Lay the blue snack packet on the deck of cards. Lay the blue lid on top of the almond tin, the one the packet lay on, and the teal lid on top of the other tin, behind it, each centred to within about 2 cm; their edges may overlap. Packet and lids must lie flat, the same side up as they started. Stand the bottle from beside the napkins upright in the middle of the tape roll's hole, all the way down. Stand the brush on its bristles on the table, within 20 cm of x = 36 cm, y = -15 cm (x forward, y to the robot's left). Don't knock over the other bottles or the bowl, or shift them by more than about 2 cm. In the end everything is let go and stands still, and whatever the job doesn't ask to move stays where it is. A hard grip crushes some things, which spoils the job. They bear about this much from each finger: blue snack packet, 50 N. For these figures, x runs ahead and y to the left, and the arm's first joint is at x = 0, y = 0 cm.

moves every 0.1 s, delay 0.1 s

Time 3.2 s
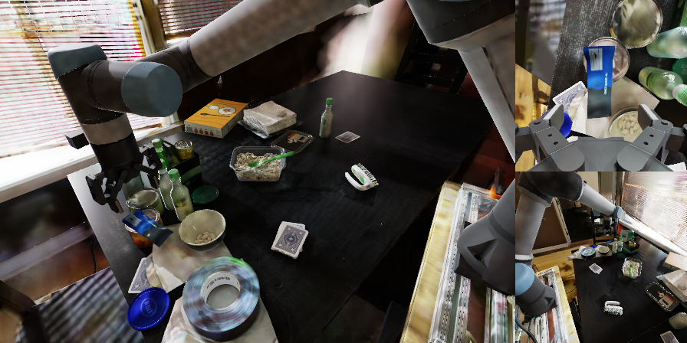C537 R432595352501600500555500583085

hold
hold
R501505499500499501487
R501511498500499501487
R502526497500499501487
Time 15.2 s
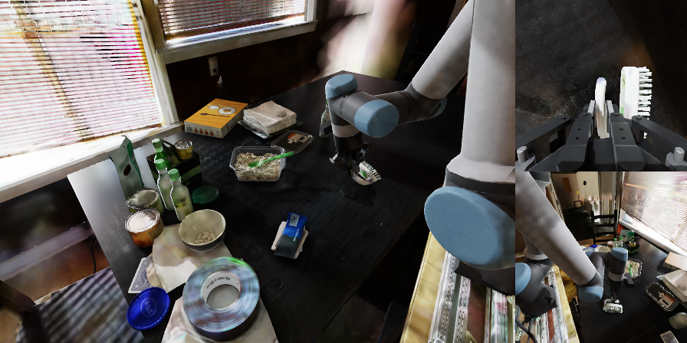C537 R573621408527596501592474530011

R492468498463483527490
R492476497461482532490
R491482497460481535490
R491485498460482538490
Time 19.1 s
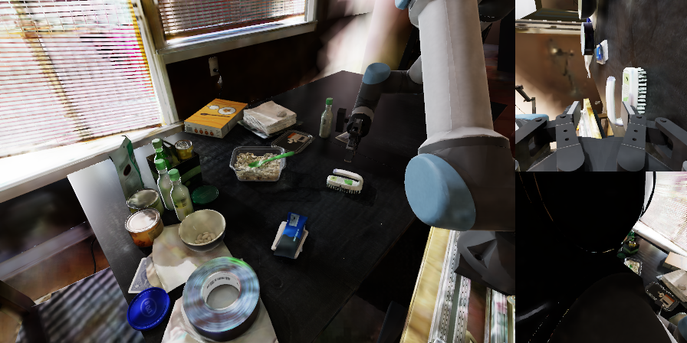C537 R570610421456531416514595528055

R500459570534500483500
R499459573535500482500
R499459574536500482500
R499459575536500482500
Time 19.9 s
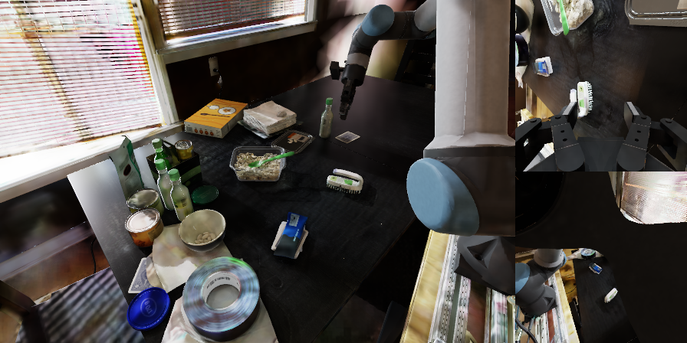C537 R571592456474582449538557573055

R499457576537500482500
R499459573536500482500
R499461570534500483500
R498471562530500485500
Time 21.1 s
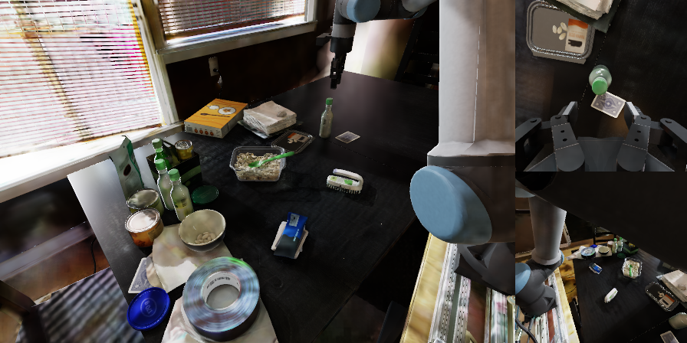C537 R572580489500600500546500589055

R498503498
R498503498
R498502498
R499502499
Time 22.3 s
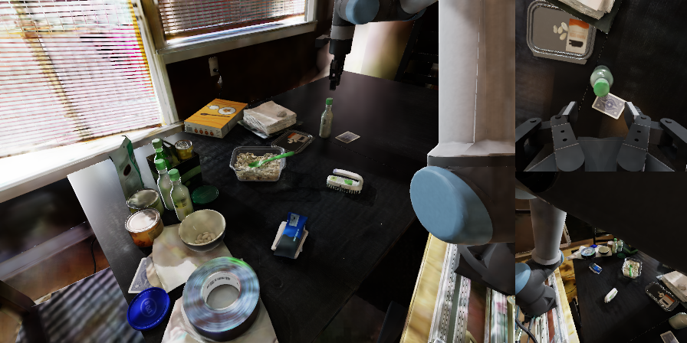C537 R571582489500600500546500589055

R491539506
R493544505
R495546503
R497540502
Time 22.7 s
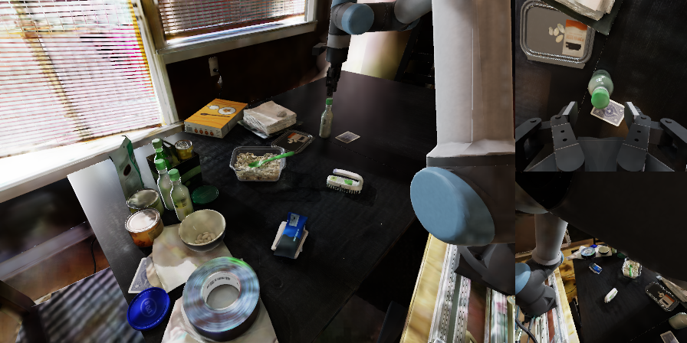C537 R570591490500600500546500589055

R499534500
R499523500
R500514500
R500507500500500500460
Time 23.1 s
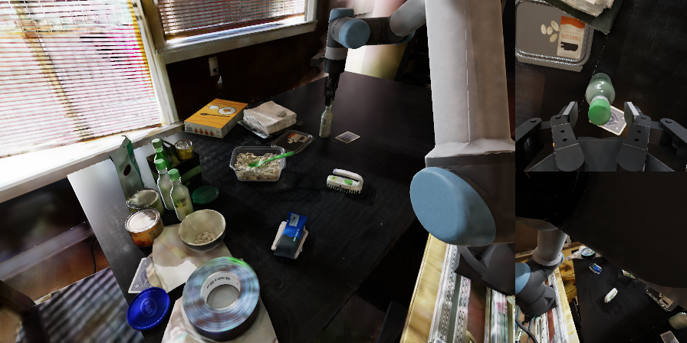C537 R569598490500600500546500589055

R500503500500500500460
R500501500500500500460
hold
R500500500500500500460
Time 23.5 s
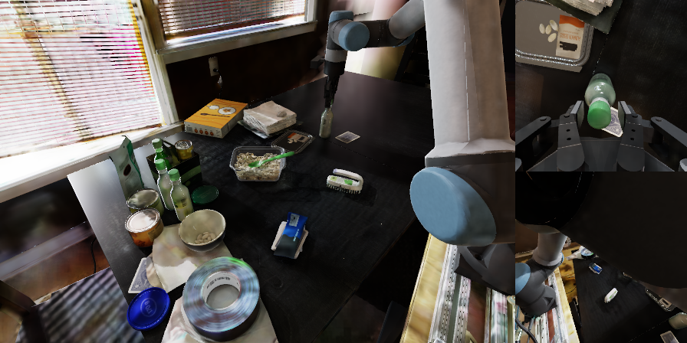C537 R569599490500600500546500589028

R500499500500500500472
R500499499500500500476
R500499499500500500476
R500492499500500500476
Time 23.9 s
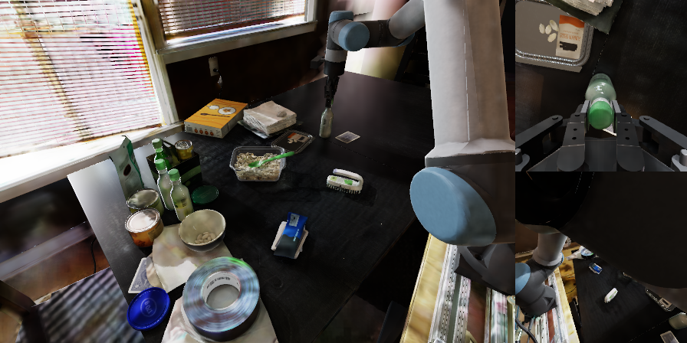C537 R569599490500600500546500589024

R500484500
R499462499
R499440500
R494425491501498500490
R490416482501497500490
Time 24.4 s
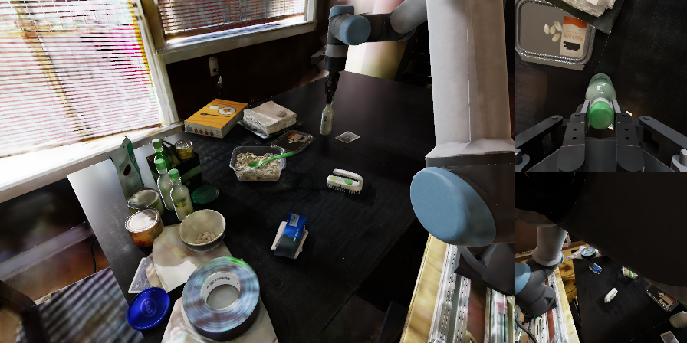C537 R569591490500600499546501589024

R479422460501492500490
R469430440501489500490
R460446422501485500490
R453461409501483500490
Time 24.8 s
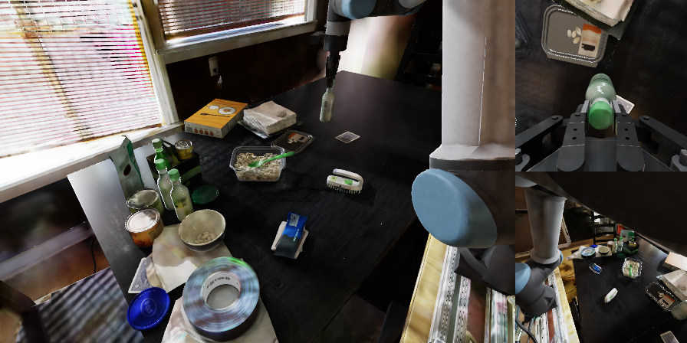C537 R562573477500600499538501592024

R450476401501481500490
R448487397501481500490
R448495395501480500490
R447500394501480500490
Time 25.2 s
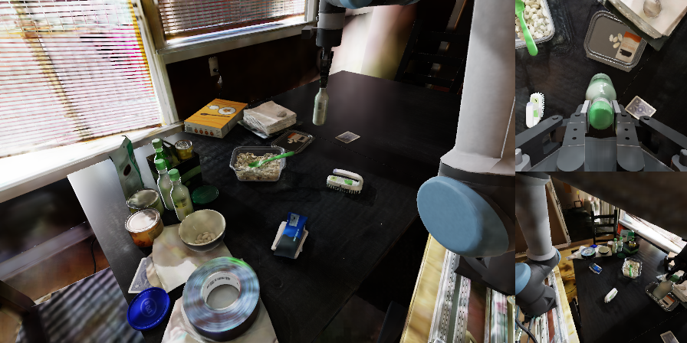C537 R551570456500600499526501597024

R447503394501480500490
R447504394501480500490
R447505394501480501490
R448505394501480501490
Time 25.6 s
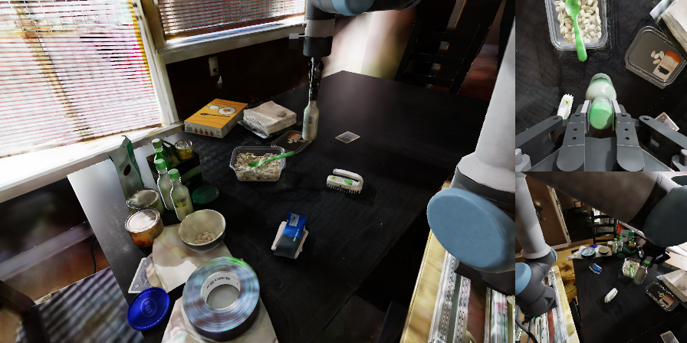C537 R538571431501600499509501600023

R448505394501480501490
R448506394501480501490
R447506394501480501490
R447506394501481500490
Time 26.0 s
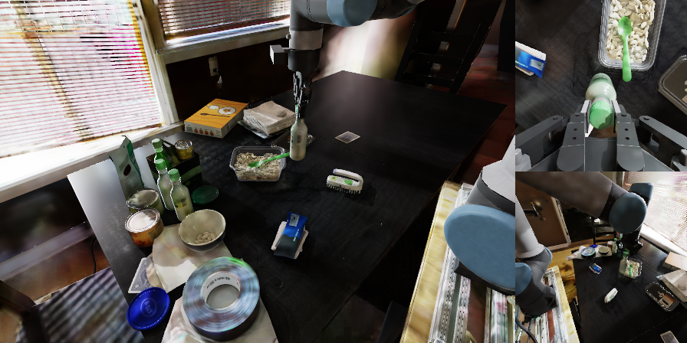C537 R525573405500600499493501600023

R447506394501481500490
R447506394501481500490
R447506394501481501490
R447506394501480501490
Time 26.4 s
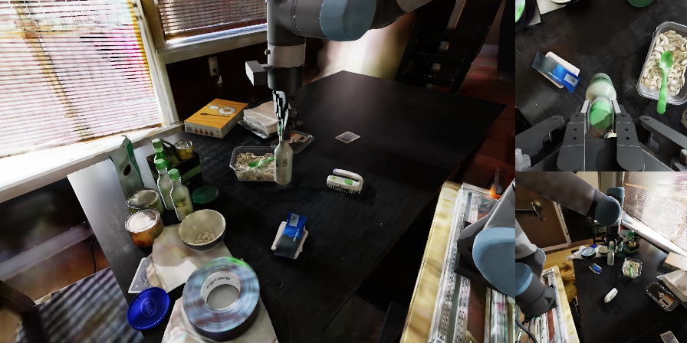C537 R510576377501600499475501597024

R447506394501480501490
R447506394500480501490
R447507394500480501490
R447507394500481501490
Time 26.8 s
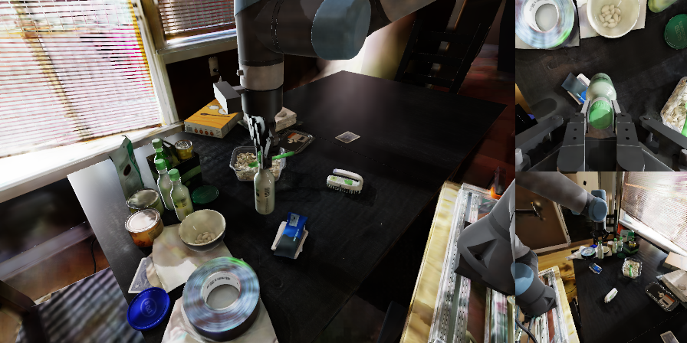C537 R497578352501600500459501591023

R448507397500481501490
R449507400500482501490
R455506412500484501490
R460505423500486501490
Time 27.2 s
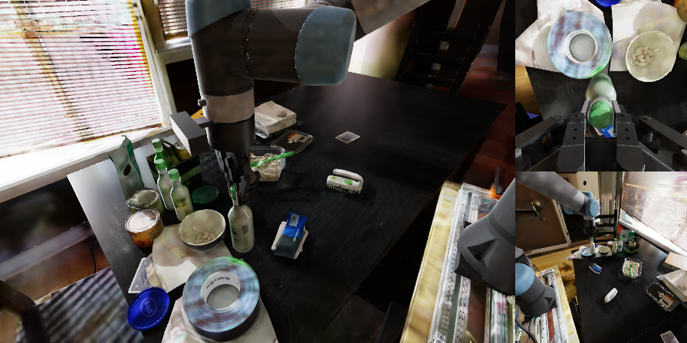C537 R486580331500600500447501585023

R469503442500489501490
R476501457501492501490
R484499472501495500490
R489498484
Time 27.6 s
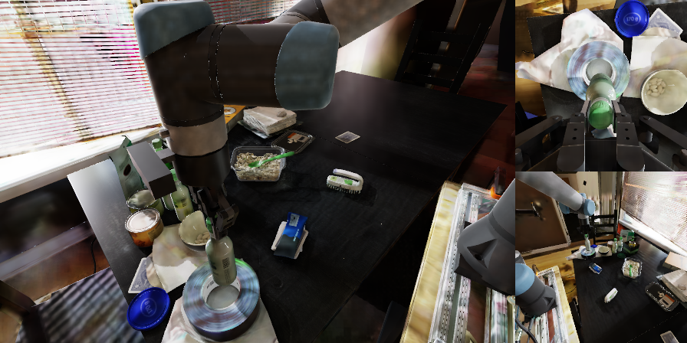C537 R480581317500600500440500580024

R493498492
R496498496
R497498499
R498498499
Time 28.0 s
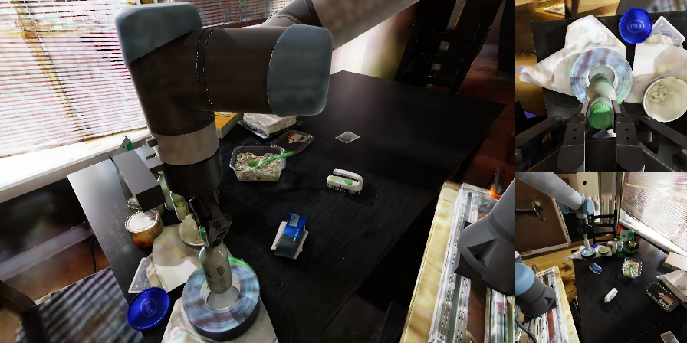C537 R478582315501600500439500579024

R498498500
R499498500
hold
hold
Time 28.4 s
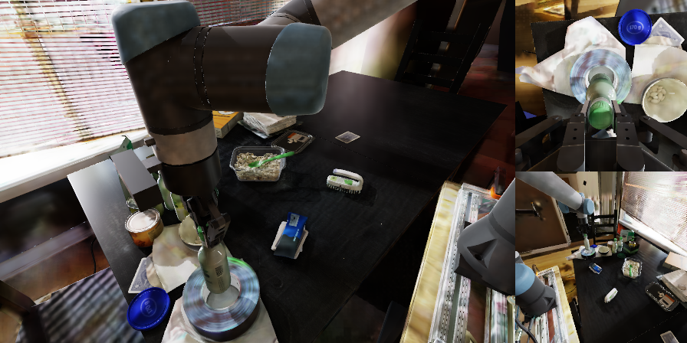C537 R478581315500600500439500579024

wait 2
R500506501
R500512501499500501490
R500526501
R501539501
R501545501
R501547501
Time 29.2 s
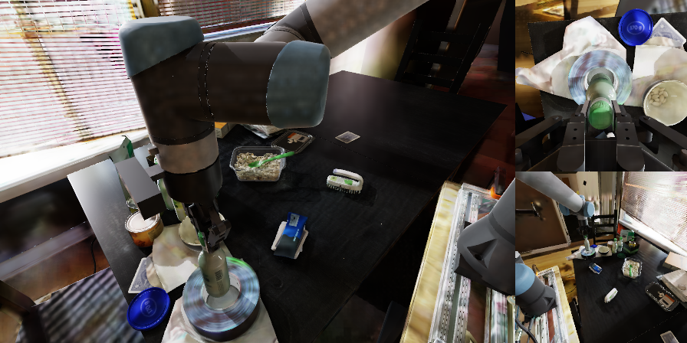C537 R478588315499600500439500579024

R501540501
R501533501
R501523501
R502515501
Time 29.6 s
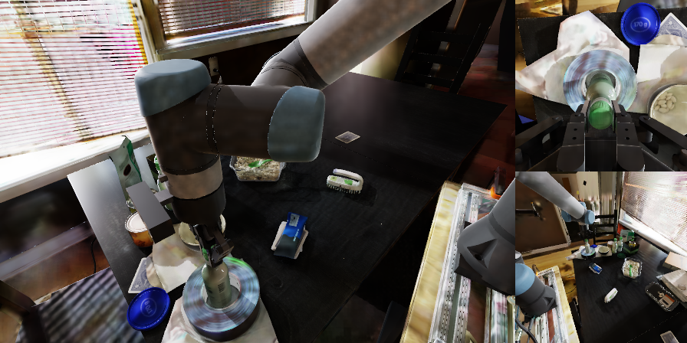C537 R478596315499600500439500579024

R502509501500500500532
R502504501500500500532
R502503501500500499532
R501502501500500499532
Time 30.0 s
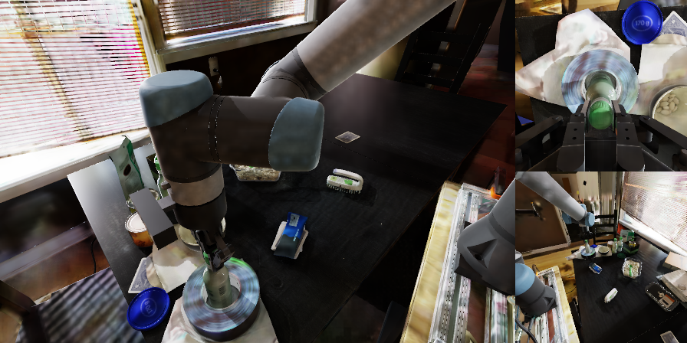C537 R478597315499600500439500579038

R501502501500500499524
R501502501500500500510
R501502501
hold
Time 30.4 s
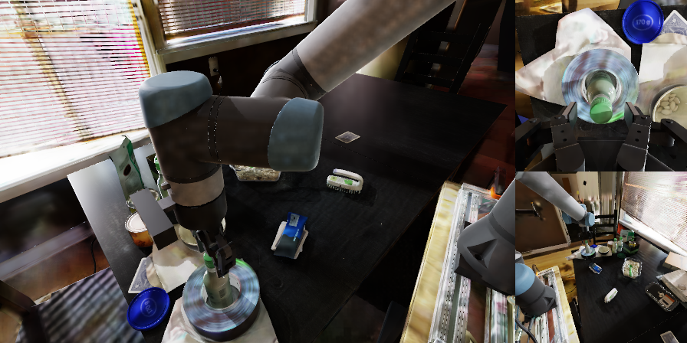C537 R478597315500600500439500579055

hold
hold
hold
hold
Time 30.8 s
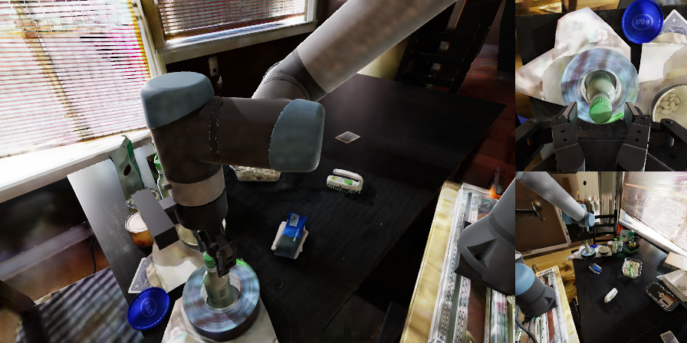C537 R478598315499600500439500579055

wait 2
R500492500
R500485500
R499473500
R498462500
R488467498500498500530
R478476496500497500530
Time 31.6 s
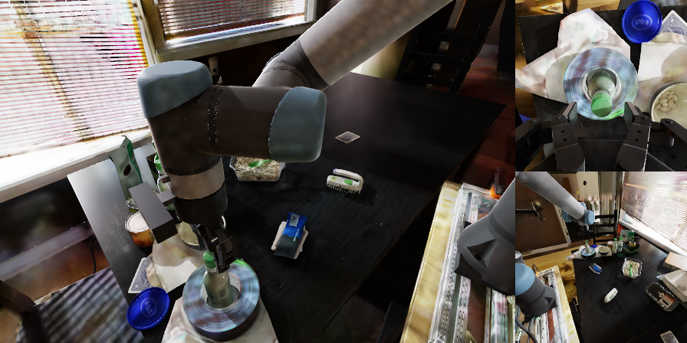C537 R478592315500600500439500579055

R459498492500494500530
R443518488500491500530
R429539484500488500517
R419553482500486500500
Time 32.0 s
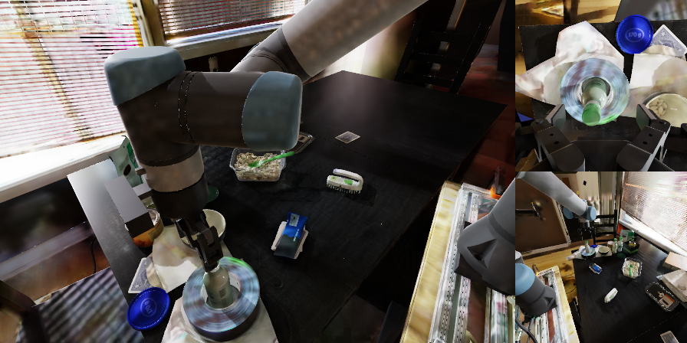C537 R468593314500600500435500576085

R416559481500486501500
R416562480500486501500
R424556482500488501500
R433550484500489501500
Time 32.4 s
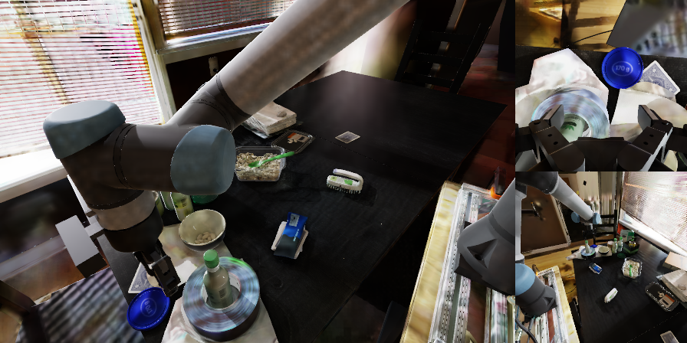C537 R448607310500600500427500568085

R449538487500492500500
R461528489500493500500
R475517492500496500500
R485510494
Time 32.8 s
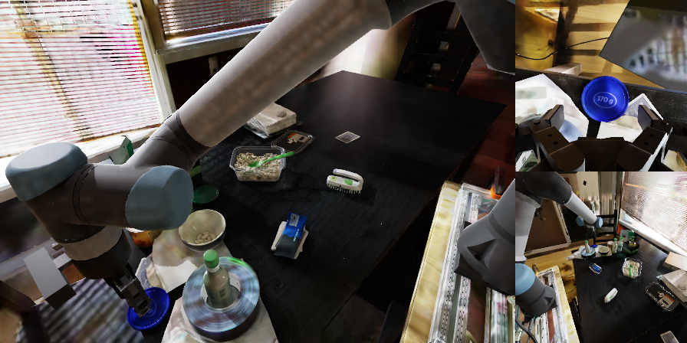C537 R437616308500600500422500563085

R492504496
R496502497
R498500497
R498499497
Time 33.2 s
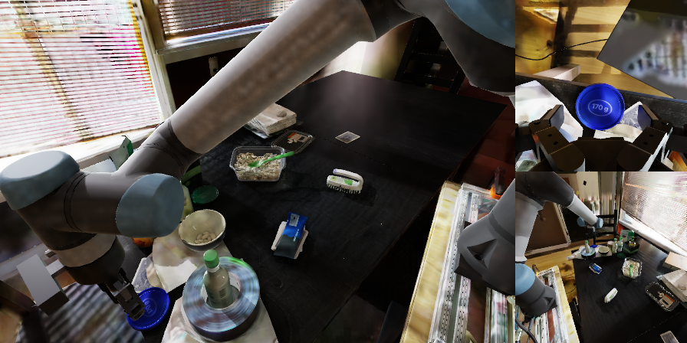C537 R435618308500600500422500563085

R499499497
R499499498
hold
hold
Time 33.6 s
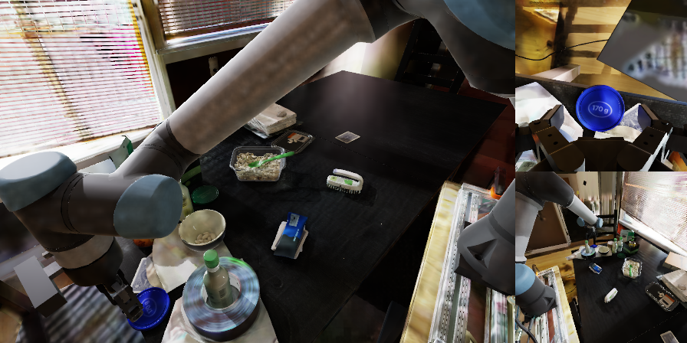C537 R435617307500600500422500562085

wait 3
R499506499
R498513497
R498528497
R498541497
R498546498
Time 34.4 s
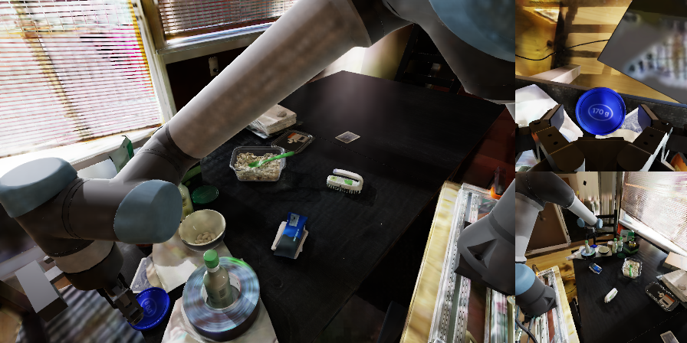C537 R434623306500600500422500562085

R499547499
R500540499
R501533499
R501524500
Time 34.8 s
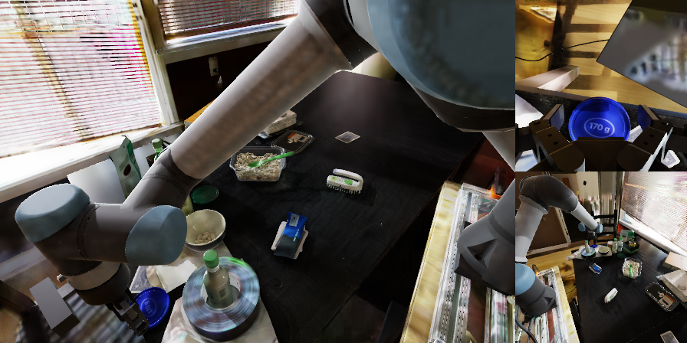C537 R434632306500600500422500562085

R502516501
R504510504
R506506506
R506503506
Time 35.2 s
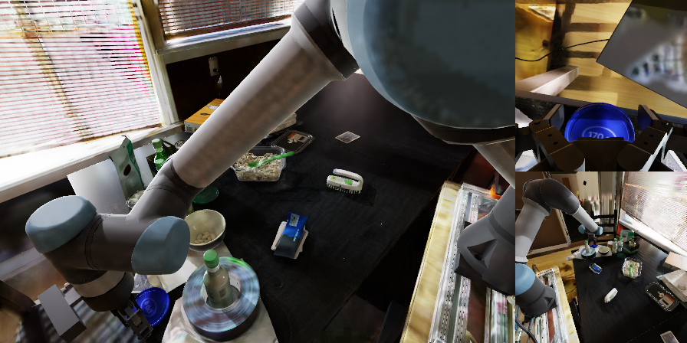C537 R434635306500600500422500562085

R505502506
R504500506
R503498505
R502497505500500500491
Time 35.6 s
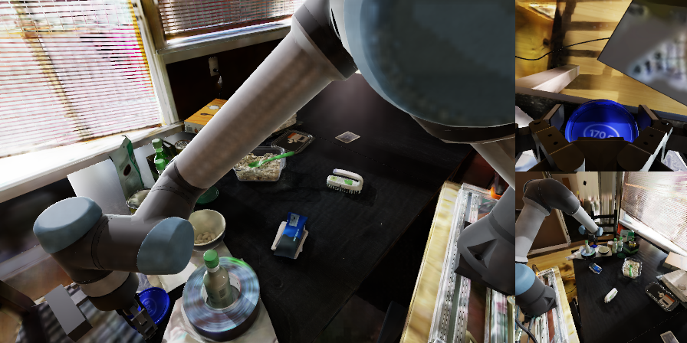C537 R436636307501600500422501562085

R501495504500500501491
R500494504500500501473
R500494504500500501474
R501496503500500500480
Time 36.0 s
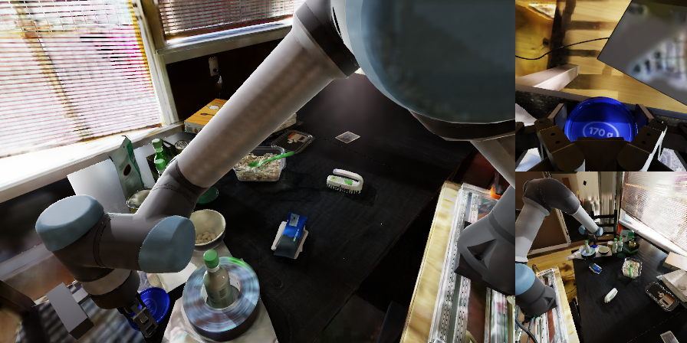C537 R436636308500600500421501562078

R500496503500500500481
R500496503500500500481
R500496502
R499496502
R499497502
R499498501
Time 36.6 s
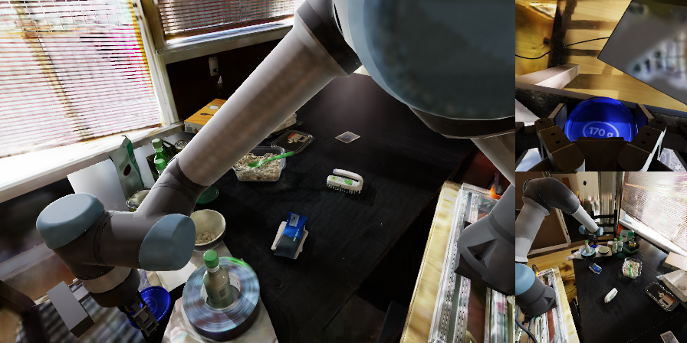C537 R436635308501600499421501562078

hold
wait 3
R497496496
R495491492
R493479492
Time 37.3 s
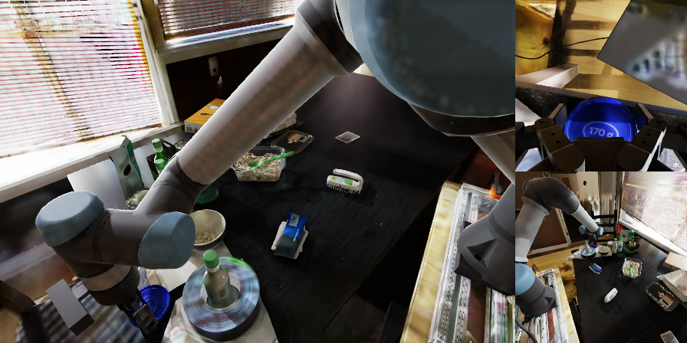C537 R436634308500600499421501562078

R492467493500499500490
R489457509500493501490
R487450525500487501490
R484452548500479501490
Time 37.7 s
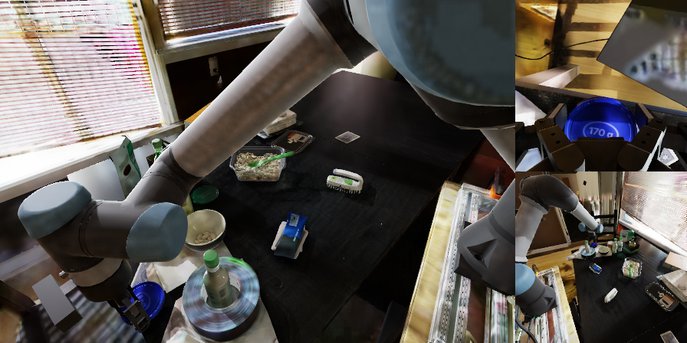C537 R433625310500600499419500558078

R481456567500474500490
R479463582500469500490
R479470590500467500490
R479476592500466500490
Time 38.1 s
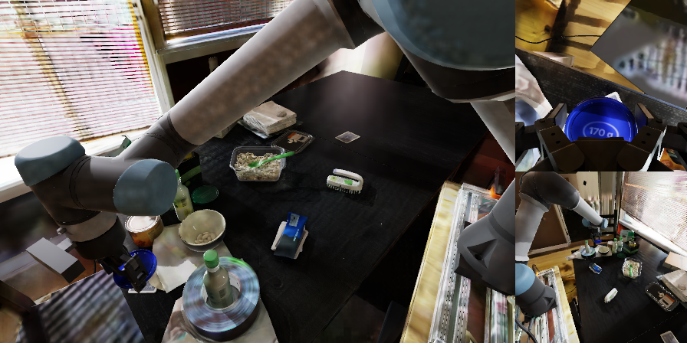C537 R429616325500600499409500540078

R480481591500467500490
R483492581500471500490
R486501571500474500490
R490513551500481500490
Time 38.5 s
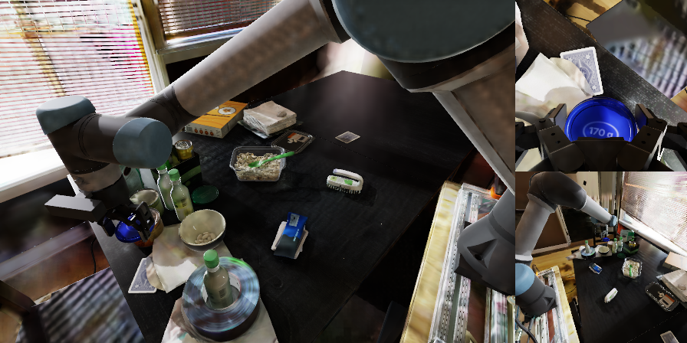C537 R424611347500600500401500513078

R493523535500487500490
R496526521500493499490
R498527511500496499490
R499521505
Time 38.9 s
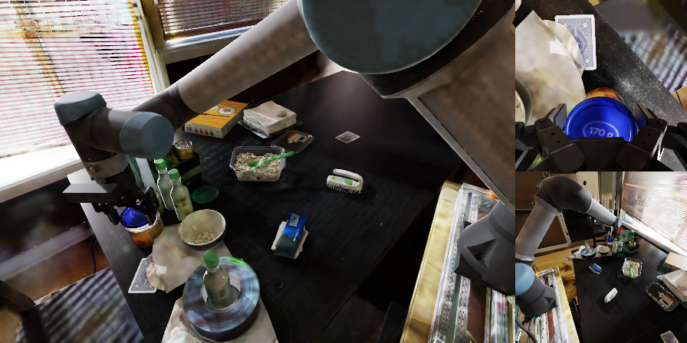C537 R423615354500600500400500505078

R500516503
R500510501500500500514
R500507501500500500507
R500505501500500500507
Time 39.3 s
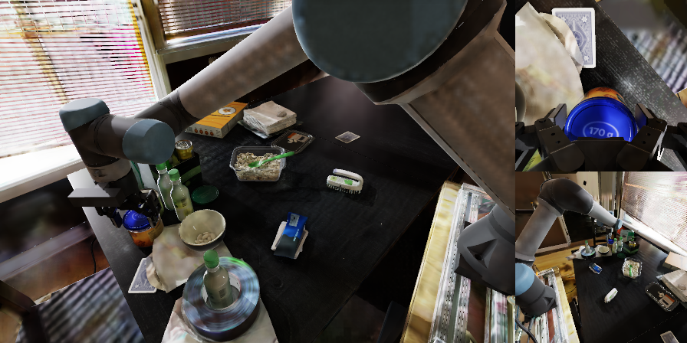C537 R423617354500600500400500504079

R501505500500500500507
R501505500
R501505500
R502505500
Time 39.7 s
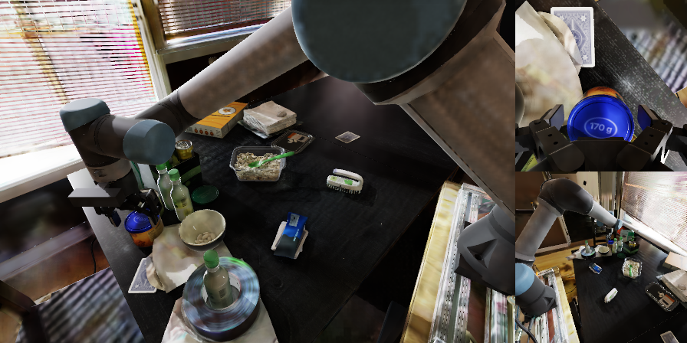C537 R422618354499600500400499504085

R502504500
R501503500
R501502500
hold
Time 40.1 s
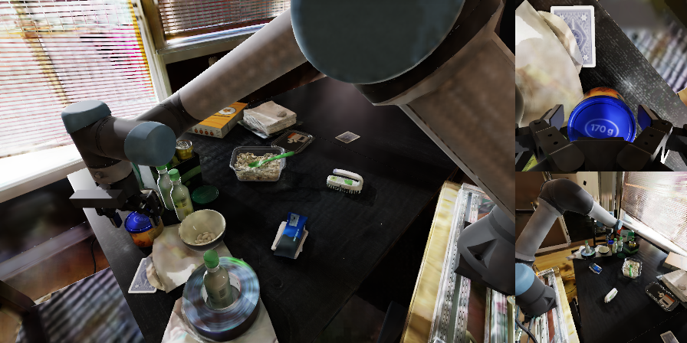C537 R423619354500600500400500504085

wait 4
R500492500
R500486500
R503470501500498500500
R506455502500496500500
